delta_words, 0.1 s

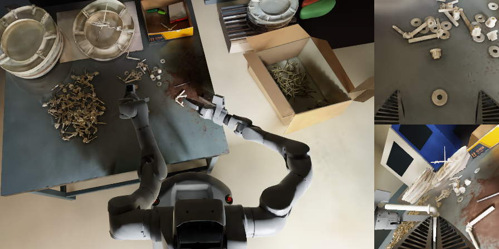R -15 1273 604, -84 18 51, 46 73 51, 5. L -287 1351 646, -5 85 52, 100 0 9, 119. Camera 1389, 0 94 34, 100 0 0

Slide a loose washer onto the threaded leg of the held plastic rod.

R right 1 up 3 away 4 tipaway 0 close 5 L right 0 open 1
